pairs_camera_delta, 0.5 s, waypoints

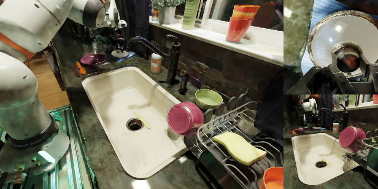R -177 -363 1081, 9 65 75, -90 -28 35, 43. Camera 452, 0 -78 -62

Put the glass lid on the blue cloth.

position x=-1 y=+1 z=-1 rotation rx=+0.0 ry=+0.6 rz=+0.6 grip=+33
